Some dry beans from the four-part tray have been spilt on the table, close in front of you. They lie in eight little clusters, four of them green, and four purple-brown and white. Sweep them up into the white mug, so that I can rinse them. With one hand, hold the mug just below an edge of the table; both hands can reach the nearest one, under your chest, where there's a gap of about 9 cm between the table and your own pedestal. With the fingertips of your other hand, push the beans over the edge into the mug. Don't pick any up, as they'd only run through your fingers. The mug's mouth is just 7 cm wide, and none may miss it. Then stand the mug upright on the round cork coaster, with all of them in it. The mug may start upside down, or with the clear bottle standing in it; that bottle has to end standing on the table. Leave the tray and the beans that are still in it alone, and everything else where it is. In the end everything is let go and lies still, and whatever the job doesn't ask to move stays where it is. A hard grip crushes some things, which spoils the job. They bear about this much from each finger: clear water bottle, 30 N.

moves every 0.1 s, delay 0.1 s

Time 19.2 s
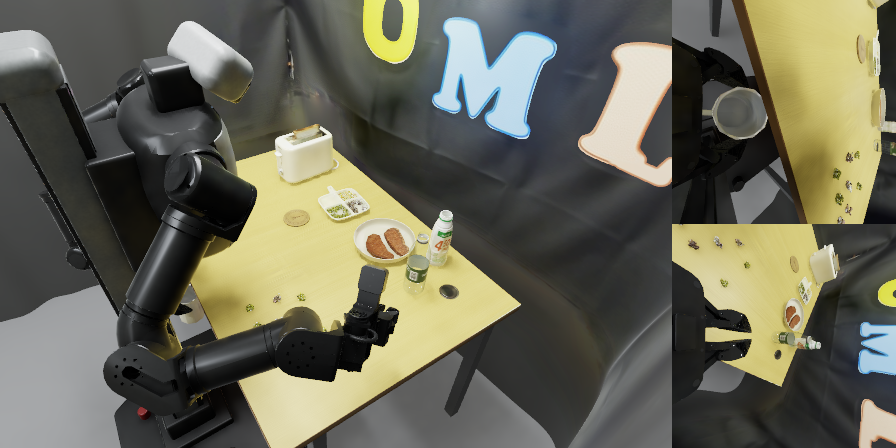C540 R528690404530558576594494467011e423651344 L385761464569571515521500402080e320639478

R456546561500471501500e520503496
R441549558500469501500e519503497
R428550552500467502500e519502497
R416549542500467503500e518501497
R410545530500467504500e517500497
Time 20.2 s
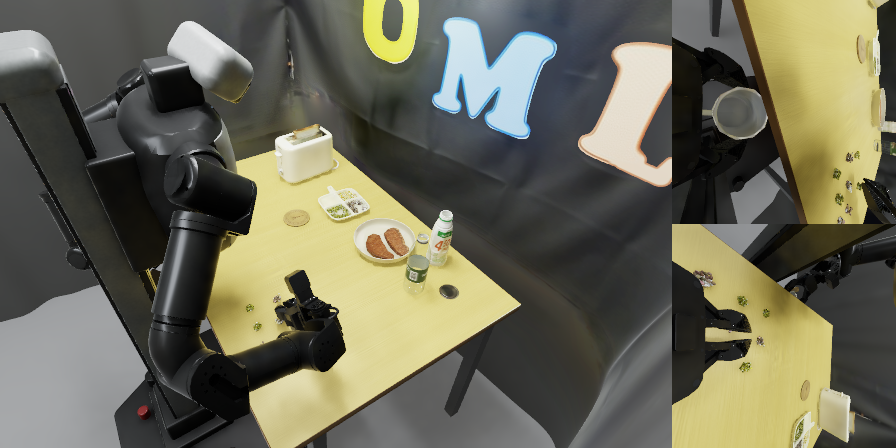C540 R455729433445556563575498567011e439652340 L385761464569571515521500402080e320639478

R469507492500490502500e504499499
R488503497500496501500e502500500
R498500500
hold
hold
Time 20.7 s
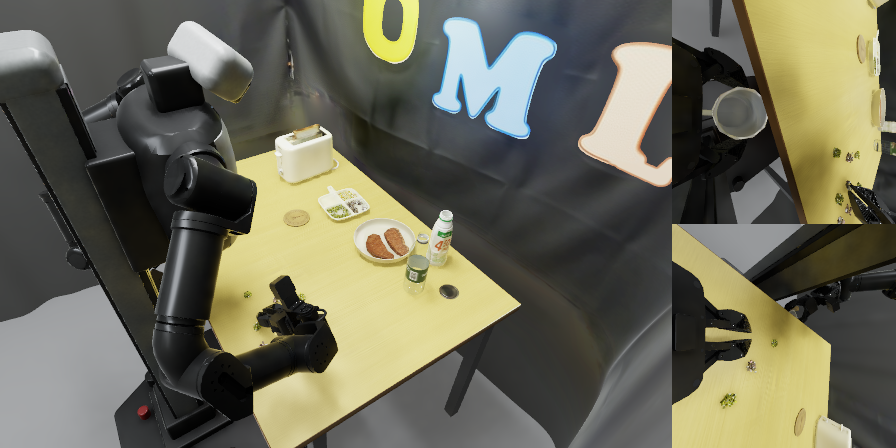C540 R447731431439554558569500572011e440652340 L385761464569571515521500402080e320639478

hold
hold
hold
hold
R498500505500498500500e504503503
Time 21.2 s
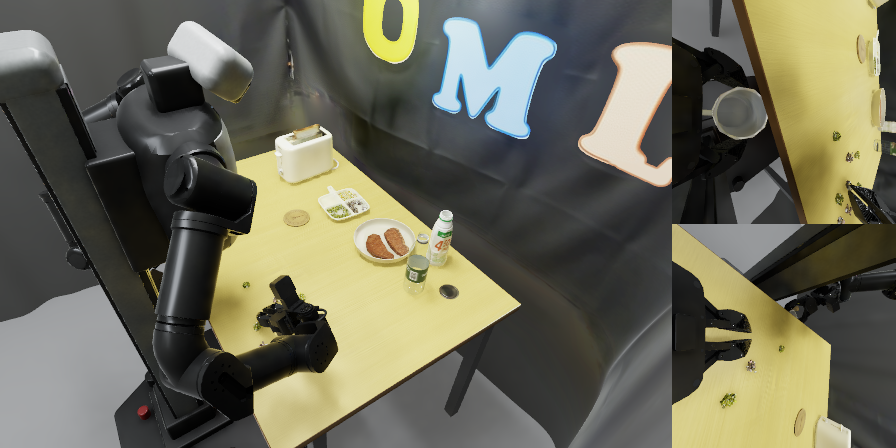C540 R447731431439554558569500572011e442653341 L385761464569571515521500402080e320639478

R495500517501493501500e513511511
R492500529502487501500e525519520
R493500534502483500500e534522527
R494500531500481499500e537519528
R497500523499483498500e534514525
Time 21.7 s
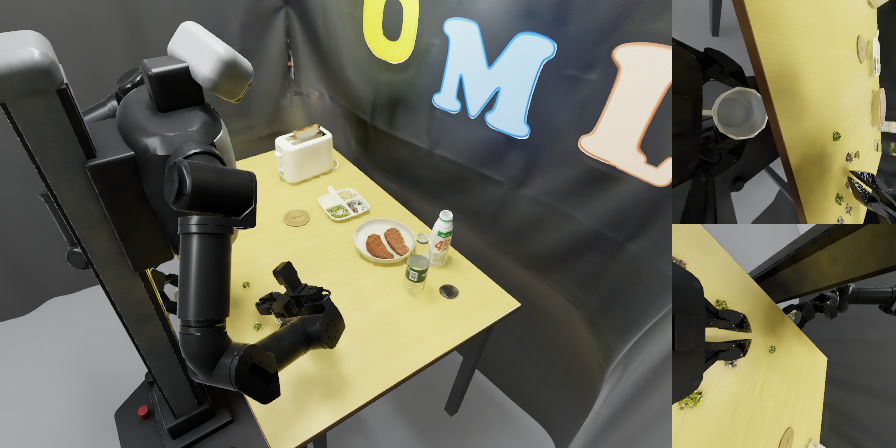C540 R443731443427553543550500586011e451659348 L385761464569571515521500402080e320639478

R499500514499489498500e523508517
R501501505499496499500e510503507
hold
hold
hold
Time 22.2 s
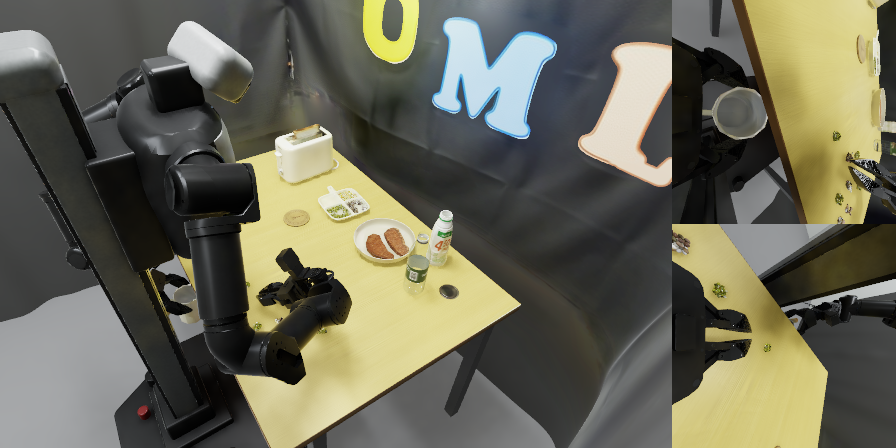C540 R442731446424554536542500591011e460663356 L385761464569571515521500402080e320639478

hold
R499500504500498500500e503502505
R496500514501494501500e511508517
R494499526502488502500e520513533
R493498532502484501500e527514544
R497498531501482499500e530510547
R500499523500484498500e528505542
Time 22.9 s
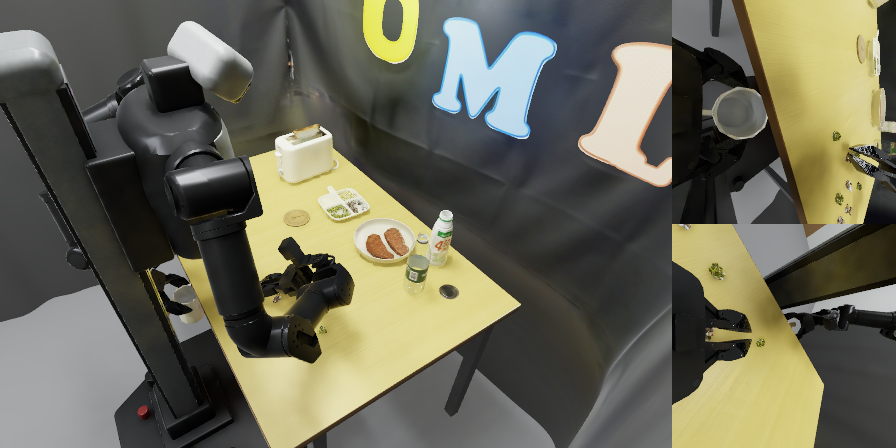C540 R439731456417553518522500598011e467666367 L385761464569571515521500402080e320639478

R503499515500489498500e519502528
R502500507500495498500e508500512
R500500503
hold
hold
